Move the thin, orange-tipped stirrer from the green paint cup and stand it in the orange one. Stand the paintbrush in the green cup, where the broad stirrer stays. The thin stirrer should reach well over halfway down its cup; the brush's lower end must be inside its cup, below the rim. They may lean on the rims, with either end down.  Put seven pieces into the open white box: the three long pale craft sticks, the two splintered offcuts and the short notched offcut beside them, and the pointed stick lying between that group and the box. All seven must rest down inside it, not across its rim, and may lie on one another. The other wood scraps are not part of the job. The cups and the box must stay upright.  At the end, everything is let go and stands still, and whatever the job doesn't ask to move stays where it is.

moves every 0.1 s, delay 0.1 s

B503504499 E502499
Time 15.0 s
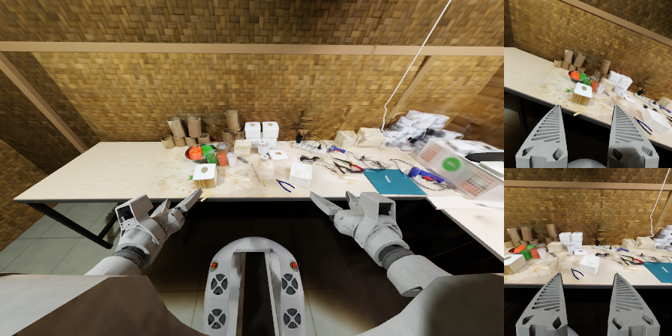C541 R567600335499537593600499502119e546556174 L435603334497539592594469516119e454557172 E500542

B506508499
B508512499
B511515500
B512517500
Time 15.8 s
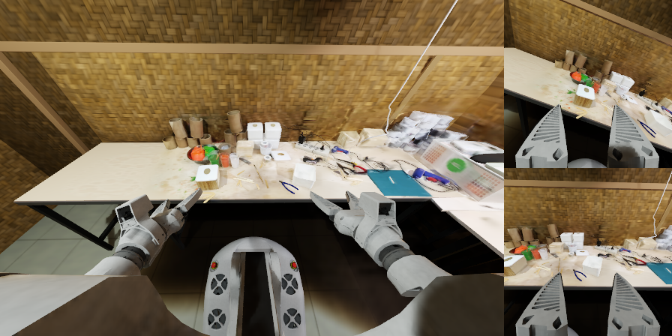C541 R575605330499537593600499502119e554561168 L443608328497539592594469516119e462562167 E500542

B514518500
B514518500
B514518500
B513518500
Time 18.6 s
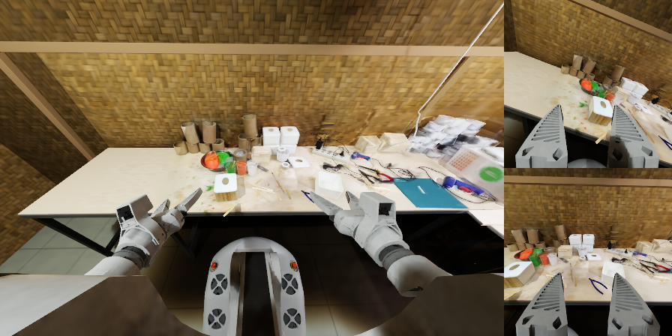C541 R571602334499537593600499501119e551558173 L440605333498539592594469516119e459559171 E500542

B513518500
B514518500
B514518500
B514518500
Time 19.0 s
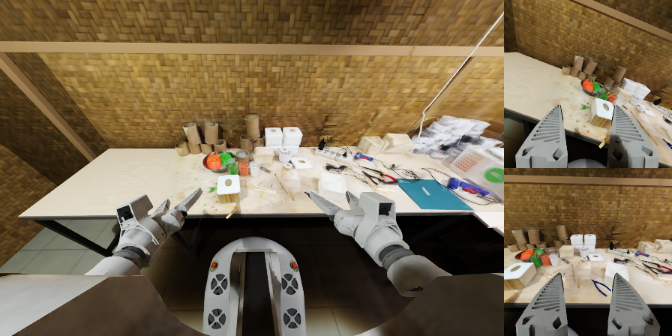C541 R573600334500537593600499501119e551556172 L441603334498539592594469515119e458557172 E500542

B514518500
B513518500
B513518500
B513518500
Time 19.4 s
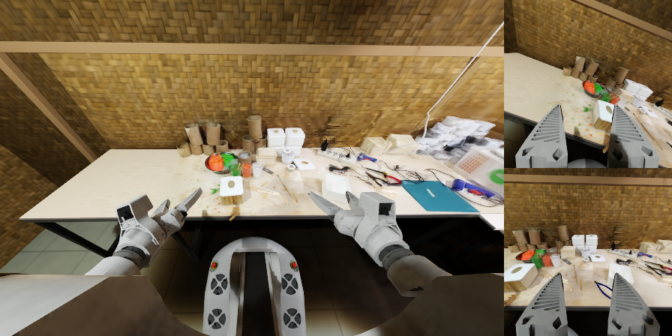C541 R575601337500537593600499500119e552557176 L443604338499539592594469515119e460558176 E500542

B514518500
B514518500
B514518500
B514518500
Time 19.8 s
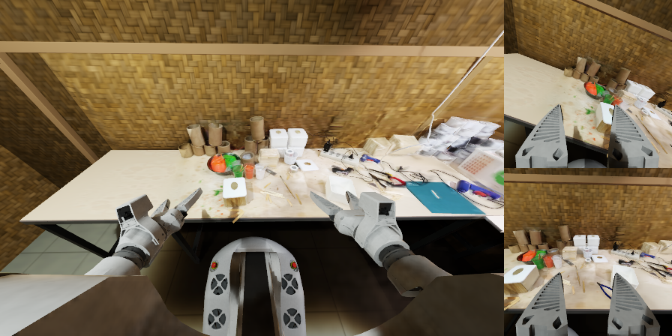C541 R570602332498537593600499502119e551558170 L438605329497539592593469517119e458559168 E500542

B514518500
B513518500
B513518499
B513518499
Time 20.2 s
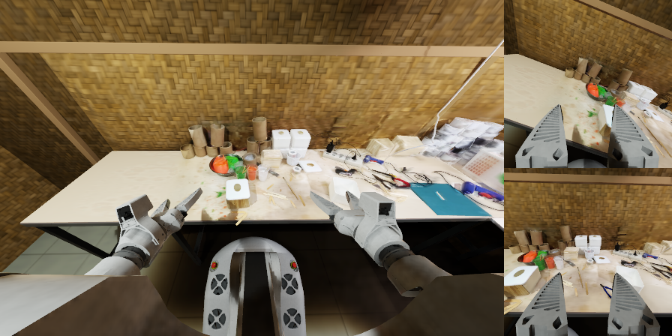C541 R569604332500537593600499501119e548560171 L437607331498539592594469515119e455560170 E500542

B513518500
B514518500
B514518500
B514518500
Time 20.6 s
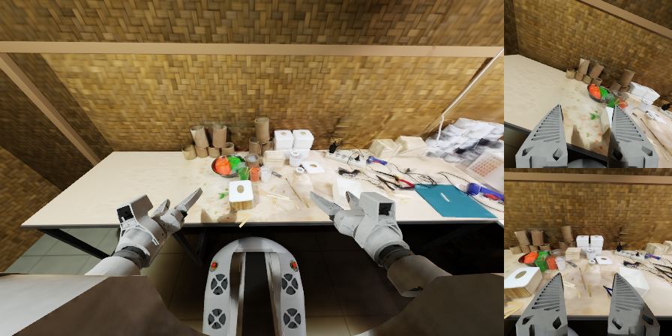C542 R576605335498537593600499503119e557561173 L444608332496539592593469517119e465561171 E500542

B514518500
B514518500
B513518500
B513517500
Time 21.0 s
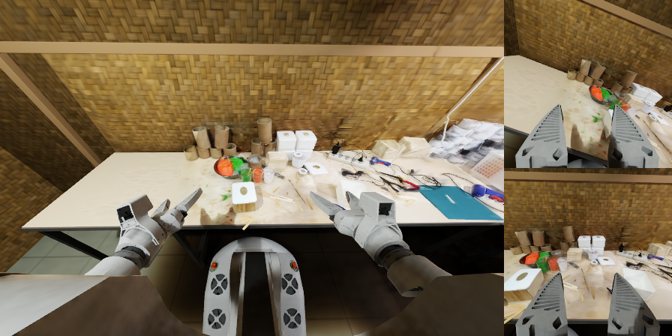C541 R570601335499537593600499502119e550557173 L438604333497539592594469516119e457558172 E500542

B513517500
B513517500
B511514500
B508510500
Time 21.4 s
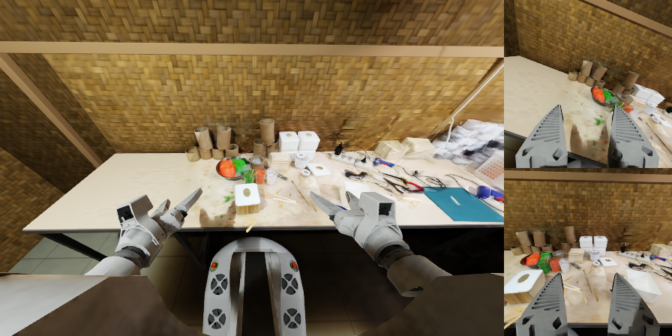C541 R571601334499537593600499501119e551557172 L439605333498539592594469516119e458558171 E500542

B506506500
B504504500
hold
hold
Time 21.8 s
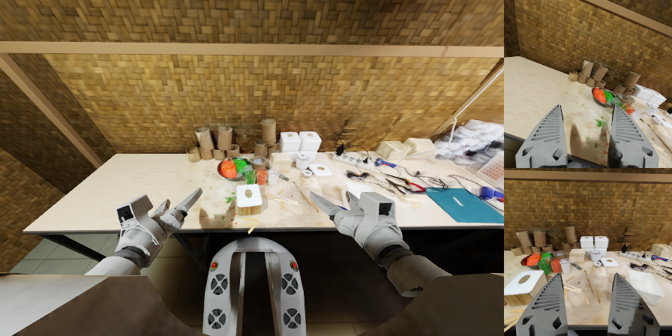C542 R570601333499537593600499502119e551558171 L439604331497539592594469516119e458558169 E500542

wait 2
R496501505499498500500
R492503509499495499500
R482504522498489499500
R473507531497484499500
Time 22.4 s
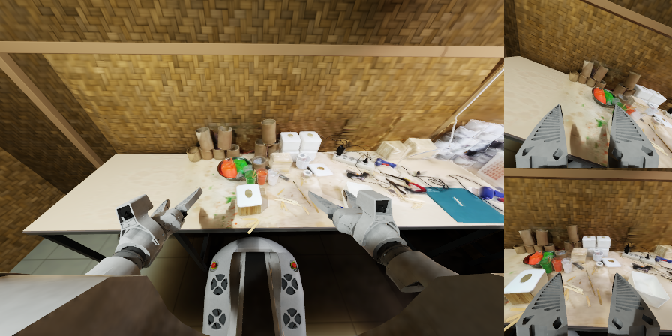C542 R568602335495539592600498506119e554563175 L439604331498539592594469516119e458558169 E500542

R462508544496478497500
R455509552495474496500
R451508557495471496460
R452507559496470496460
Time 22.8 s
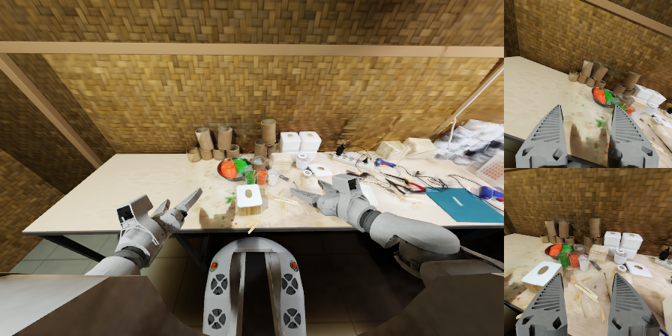C542 R552609350468547582593498538109e573587201 L439604331497539592594469516119e458558169 E500542

R452508558496471495460
R454509557496472494460
R461506552496475495463
R468502549498478496487
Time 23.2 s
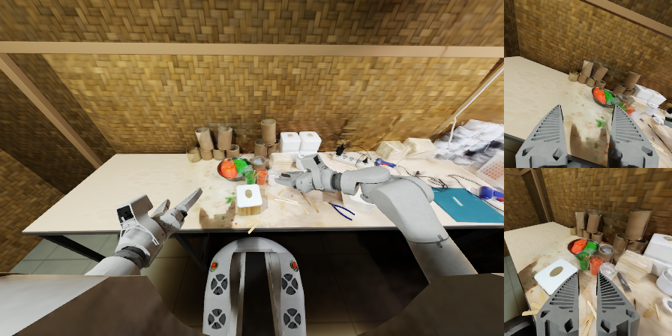C541 R529616369440555558569500572035e593594243 L439604331497539592594469516119e458558169 E500542

R474499540499483497500
R480497534499487497500
R487495525500491498500
R494494520501495499500
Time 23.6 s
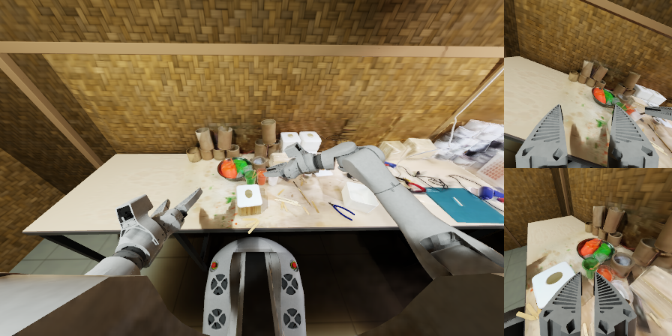C541 R517619382430560539549502587028e596587269 L439604331497539592594469516119e458558170 E500542

R498497510
R500498504
hold
hold
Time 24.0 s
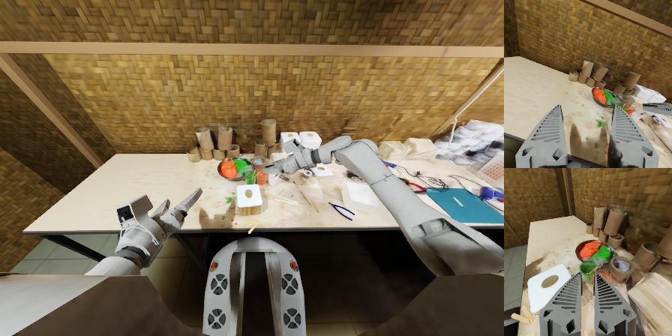C541 R516618384429560538548501588028e596586274 L439604331497539592594469516119e458558170 E500542

hold
R498503502
R496507503
R491515504501501499500
R487521507
R484521506
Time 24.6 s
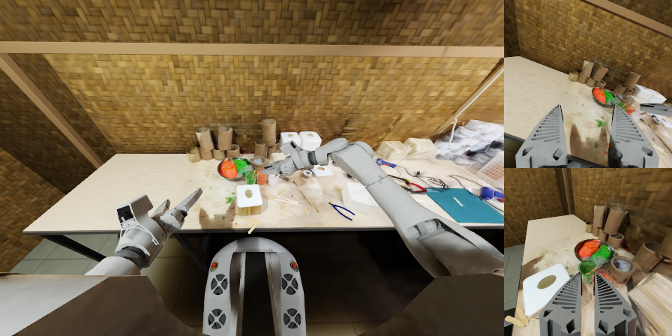C541 R513623385430560539548500588028e593587274 L439604331497539592594469516119e458558170 E500542

R484517508
R488509509
R492505507
R497502504500501500495
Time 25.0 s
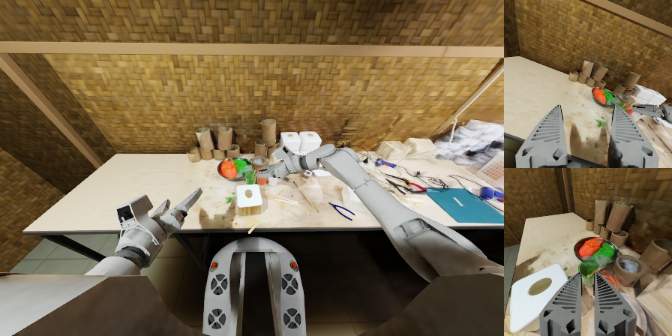C541 R508629387430560539548500588028e589588275 L439604331497539592594469516119e458558170 E500542

R499501502500501500495
R500501501500500499494
R501501501500500499494
R501501501500500500494
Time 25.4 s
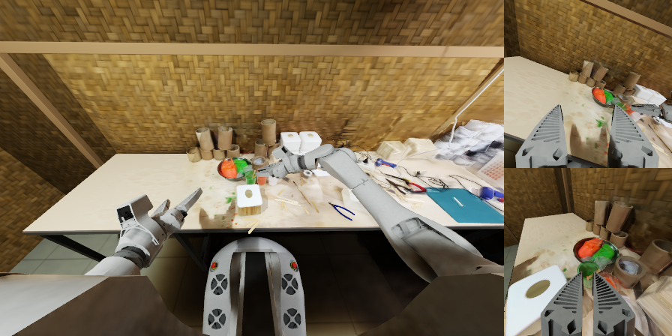C541 R508628388430560539548500588019e589588275 L439604331497539592594469516119e458558170 E500542

R501501500500501500494
R501501500500500500494
R501500501500500500495
R501500501500500500495
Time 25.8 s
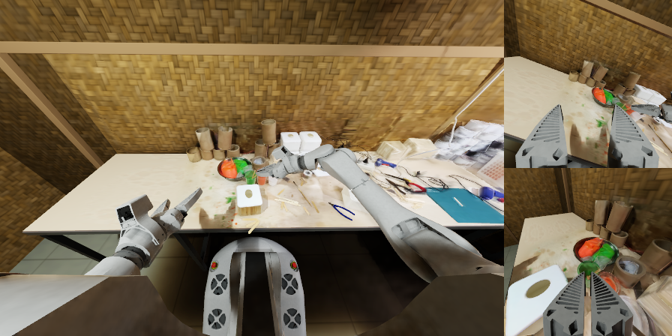C541 R508629388430560539549500587011e589589275 L439604331497539592594469516119e458558170 E500542

R500499501500500500495
R500499501500500500495
R500499500500500500495
R500500500500500500495
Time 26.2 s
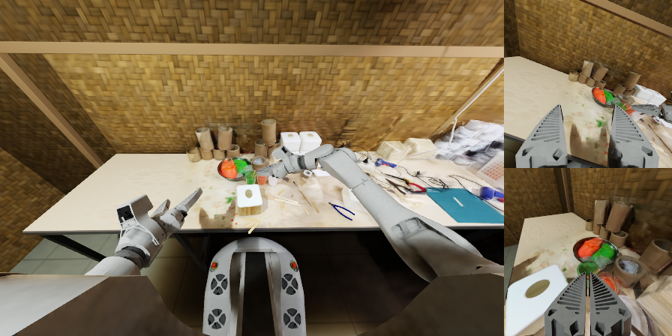C541 R508629388430560539549500587005e589588275 L439604331497539592594469516119e458558170 E500542

R500500500500500500495
R503496498500500500507
R506491497
R512479493
R516469489
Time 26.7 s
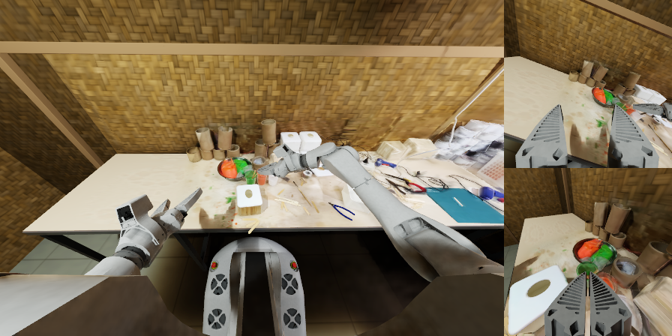C541 R510625388430560540549499587005e590588275 L439604331497539592594469516119e458558170 E500542

R518462487
R518461486
R512460490498500498500
R506460494497500497500
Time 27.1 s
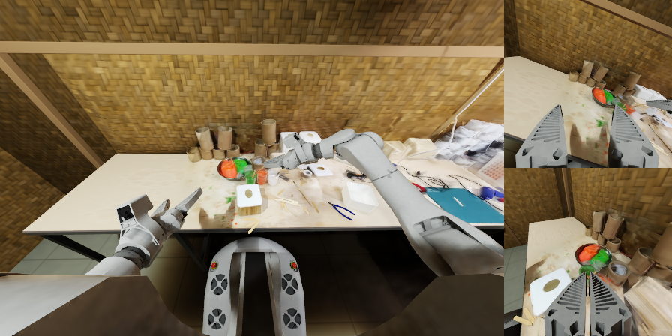C541 R517610383431560539549499587005e596584277 L439604331498539592594469516119e458558170 E500542

R505466504497500495500
R507476511497500494500
R513488520496500491500
R519495527495500489500
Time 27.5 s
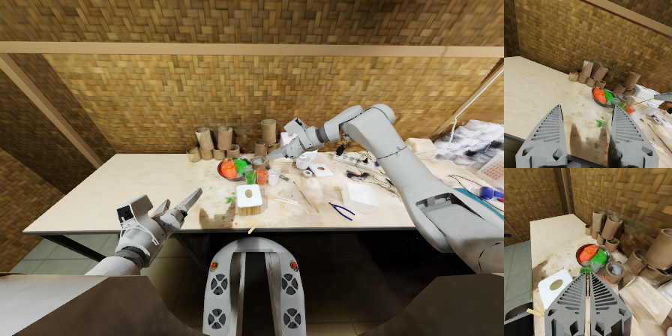C541 R519600385435567535548501588005e598575287 L439604331497539592594469516119e458558170 E500542

R518494525497501492500
R513491520499501495500
R506498508e505486508
R503498504e506492503
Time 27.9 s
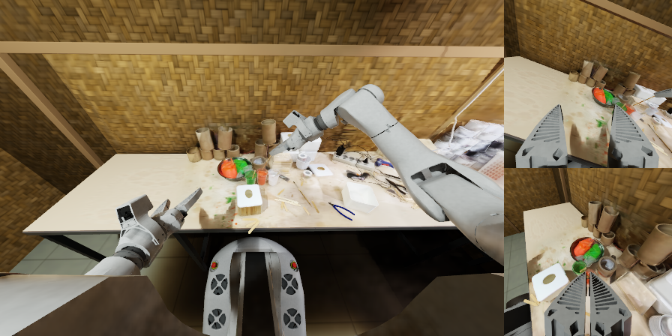C541 R524600392442575532548500588005e598566297 L439604331497539592594469516119e458558170 E500542

R502499501
hold
R498501499
R498501499
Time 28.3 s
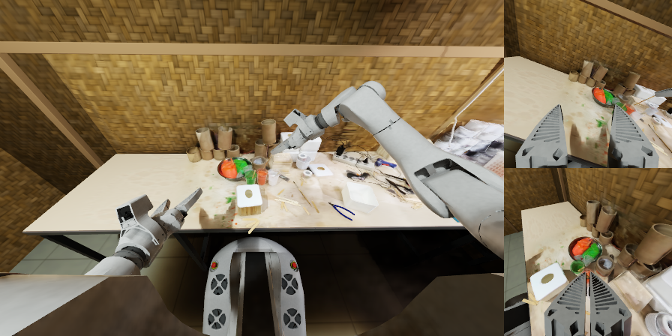C541 R525599393443575532549499587005e599564298 L439604331497539592594469516119e458558170 E500542

hold
hold
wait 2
R499505500
R498509500
